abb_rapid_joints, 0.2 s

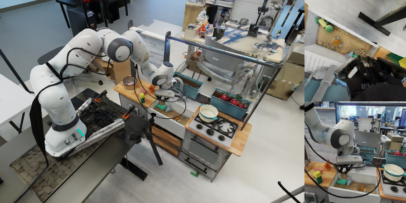R joints -17 58 0 -93 6 148 -52, 608 -182 211, -4 5 -100, -49 87 7, 24. Camera -171 -677 1152, 56 42 -71, 60 -80 0
MoveAbsJ [-16.7,57.7,-0.5,-93.3,5.8,148.4,-51.7], vmax, fine, tool0;
g_MoveTo 23.6;

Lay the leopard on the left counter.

MoveAbsJ [-16.4,57.8,-0.6,-93.4,6.0,148.9,-51.0], vmax, fine, tool0;
g_MoveTo 0.2;
